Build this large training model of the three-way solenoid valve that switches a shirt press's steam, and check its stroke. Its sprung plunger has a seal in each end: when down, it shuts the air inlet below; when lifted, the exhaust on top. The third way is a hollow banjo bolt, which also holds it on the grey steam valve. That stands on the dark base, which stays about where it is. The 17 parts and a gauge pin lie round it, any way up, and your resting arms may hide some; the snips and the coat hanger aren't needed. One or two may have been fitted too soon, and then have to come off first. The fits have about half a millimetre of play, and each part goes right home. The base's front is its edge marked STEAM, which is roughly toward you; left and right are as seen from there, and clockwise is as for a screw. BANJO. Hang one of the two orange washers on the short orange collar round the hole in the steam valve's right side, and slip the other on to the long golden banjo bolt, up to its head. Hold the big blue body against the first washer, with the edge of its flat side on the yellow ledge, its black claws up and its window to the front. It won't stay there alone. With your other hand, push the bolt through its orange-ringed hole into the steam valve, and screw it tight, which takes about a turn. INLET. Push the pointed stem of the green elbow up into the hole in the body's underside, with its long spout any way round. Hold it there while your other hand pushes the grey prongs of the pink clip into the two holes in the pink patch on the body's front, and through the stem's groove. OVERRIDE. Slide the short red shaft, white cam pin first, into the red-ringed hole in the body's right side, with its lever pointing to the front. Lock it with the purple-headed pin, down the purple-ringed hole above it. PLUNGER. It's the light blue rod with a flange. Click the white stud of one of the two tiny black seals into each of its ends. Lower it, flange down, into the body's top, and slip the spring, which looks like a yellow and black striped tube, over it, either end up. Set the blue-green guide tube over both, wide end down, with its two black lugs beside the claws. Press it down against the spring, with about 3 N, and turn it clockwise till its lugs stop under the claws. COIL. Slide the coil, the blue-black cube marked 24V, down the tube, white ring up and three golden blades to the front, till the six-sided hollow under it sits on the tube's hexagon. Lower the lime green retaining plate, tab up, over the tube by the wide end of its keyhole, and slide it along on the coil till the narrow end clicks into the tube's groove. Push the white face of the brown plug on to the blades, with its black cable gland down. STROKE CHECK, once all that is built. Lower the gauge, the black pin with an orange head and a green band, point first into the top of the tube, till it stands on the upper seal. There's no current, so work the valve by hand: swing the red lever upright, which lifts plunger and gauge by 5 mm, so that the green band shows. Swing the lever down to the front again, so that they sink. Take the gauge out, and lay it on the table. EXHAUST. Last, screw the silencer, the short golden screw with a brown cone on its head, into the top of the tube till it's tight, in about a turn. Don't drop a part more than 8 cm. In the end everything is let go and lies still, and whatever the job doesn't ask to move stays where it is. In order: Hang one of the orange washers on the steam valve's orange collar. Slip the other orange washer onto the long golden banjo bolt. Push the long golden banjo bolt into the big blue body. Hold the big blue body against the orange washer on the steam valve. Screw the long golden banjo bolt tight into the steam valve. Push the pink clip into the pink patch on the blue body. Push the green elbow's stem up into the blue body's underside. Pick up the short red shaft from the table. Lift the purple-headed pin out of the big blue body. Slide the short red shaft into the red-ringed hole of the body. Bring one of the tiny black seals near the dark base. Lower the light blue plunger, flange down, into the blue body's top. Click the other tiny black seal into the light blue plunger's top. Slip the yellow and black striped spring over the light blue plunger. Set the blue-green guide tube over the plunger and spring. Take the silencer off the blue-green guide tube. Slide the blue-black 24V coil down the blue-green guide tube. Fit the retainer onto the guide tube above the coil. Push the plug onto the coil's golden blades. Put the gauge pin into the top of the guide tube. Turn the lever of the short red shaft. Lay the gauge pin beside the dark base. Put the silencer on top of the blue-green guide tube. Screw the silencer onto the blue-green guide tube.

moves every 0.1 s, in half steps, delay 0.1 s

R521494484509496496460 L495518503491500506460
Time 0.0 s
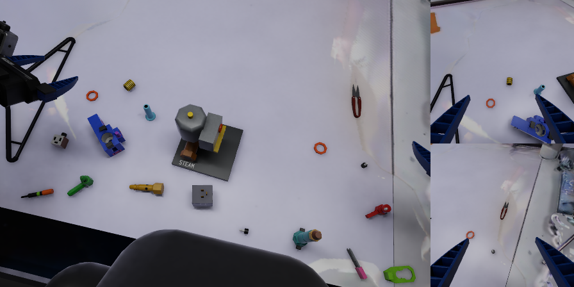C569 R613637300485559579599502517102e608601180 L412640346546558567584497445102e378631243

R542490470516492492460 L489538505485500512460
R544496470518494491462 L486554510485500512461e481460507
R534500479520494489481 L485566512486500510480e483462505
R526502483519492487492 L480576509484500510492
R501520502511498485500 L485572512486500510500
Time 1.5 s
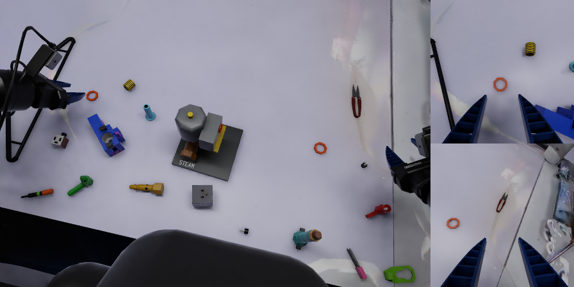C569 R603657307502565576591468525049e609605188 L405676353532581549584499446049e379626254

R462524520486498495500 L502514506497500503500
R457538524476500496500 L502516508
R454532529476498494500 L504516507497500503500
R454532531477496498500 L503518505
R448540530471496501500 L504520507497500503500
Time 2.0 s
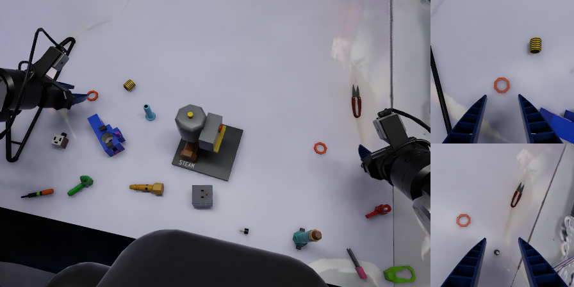C569 R593666311505579561590470532049e610608207 L405680355530583547584500446049e381626257

R459530523478498502500 L502518506e504494515
R454530522476498504500 L504516507497500503500e506492517
R455544518469500506500 L500520508495500503500
R463528518481498505500e481492563 L504514507
R470524512483500506500e485480552 L503514505496500501500
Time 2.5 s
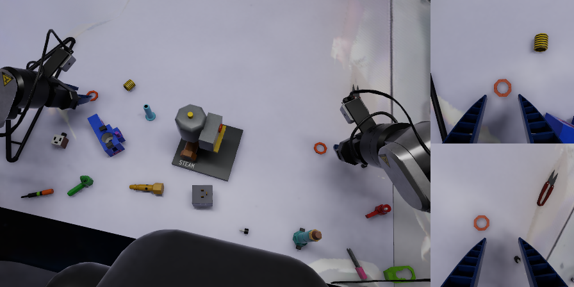C569 R582676316501591541590482539049e604614227 L406685357528585544584500446049e383626261

R479530506477502506500 L502516506497500503500
R473528509477500506500 L503514505
R481516507487500505500 L503508503498500501500
R487514505491502504500e492478525 L501504502
R488518501488502503500e492472525
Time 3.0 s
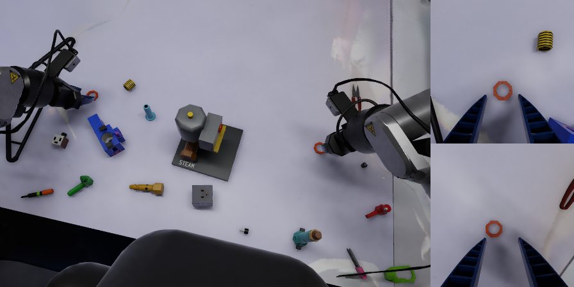C569 R577682317496596526591493540049e600613238 L406688358527586542584500446049e385627263

R497514503490502501500
R492512502492502502500
R492514500493500504500
R492512500493500504500e494482516
R492512500494502502500e494476518
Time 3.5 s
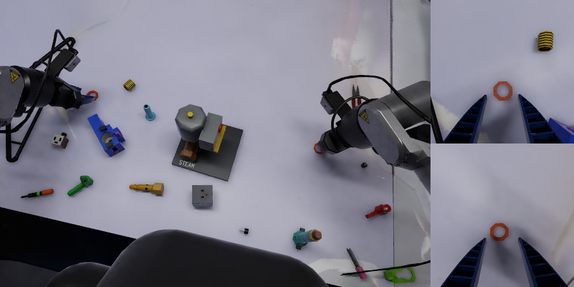C569 R575686317493598519592499539049e597610243 L406688358527586542584500446049e385627263

R499508502494502500500
R498506501
R496504501
hold
Re502490501
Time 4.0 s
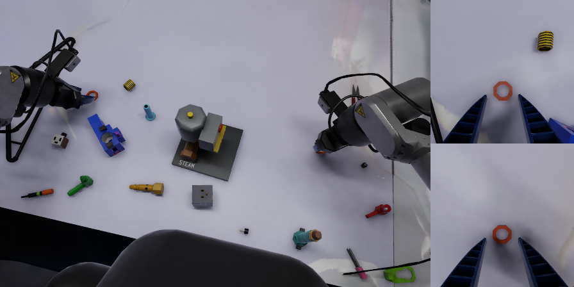C569 R575687317494598516592499538049e596608245 L406688358527587542584500446049e385627263

Re502490501
R504498501
hold
hold
hold
R500506500
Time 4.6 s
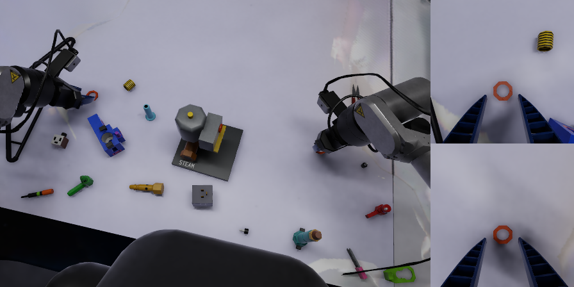C569 R575687317494599516592500539049e596607246 L406688358527587542584500446049e385627263

R501510502
R501512502
R496514501
R496514501e497490505
R498514501e500486506
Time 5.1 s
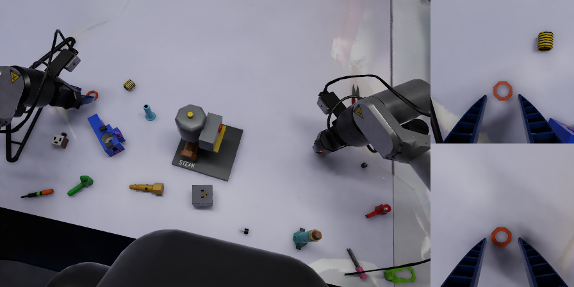C569 R574690318493598516592500538049e595607246 L406688358527587542584500446049e385627263

R505510503
R501510502
R496510501
R496510501
R498510501
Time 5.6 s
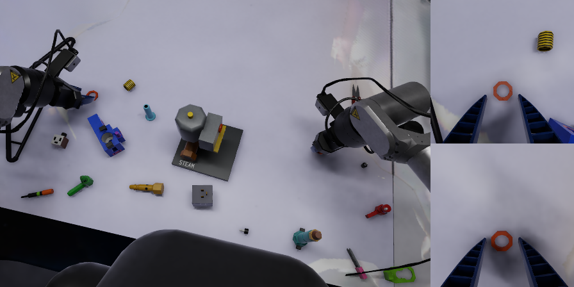C569 R575692318494598516593500538049e595606247 L406688358527587542584500446049e385627263

R498510499
R498510499
R498506499500500500460e499490504
R498502501500500500460e501486504
R502500499499500498466
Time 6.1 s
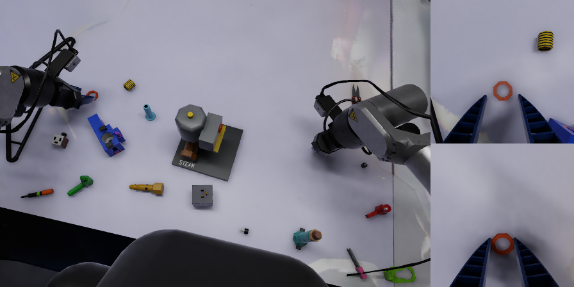C569 R575693318494598516593500538033e595606247 L406688358527587542584500446049e385627263

R500500500500500500468
R500500500500500500468
R498500501500500500468
hold
R494482502502500506490
R491466504504500514490
R486460510508502523490
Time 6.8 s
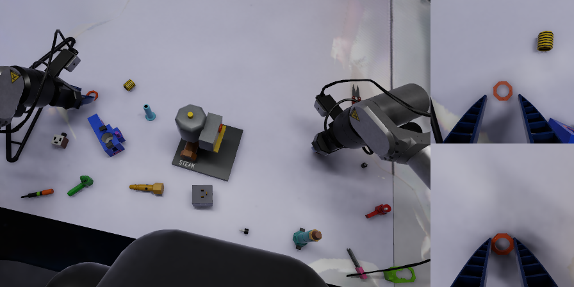C569 R573690318489598517592504538033e596605246 L406688358527587542584500446049e385627263

R477466508511504532490
R470470504513504536490
R468470502513506534490
R461472500511504534490
R454470500511502534490
